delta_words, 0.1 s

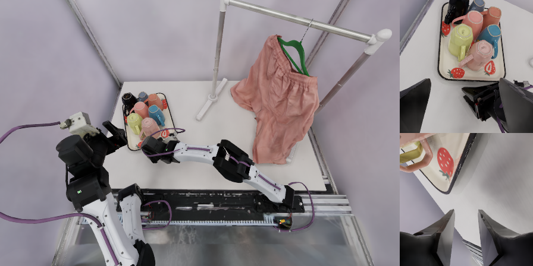R -281 807 347, -49 73 48, 48 68 -55, 31. L -337 552 306, -21 35 91, 93 -23 30, 83. Camera 856, -2 87 49, 100 3 0

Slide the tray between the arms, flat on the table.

R left 10 up 2 away 10 tipleft 2 close 1 L right 3 up 9 away 1 tipaway 1 cw 2 tipleft 1
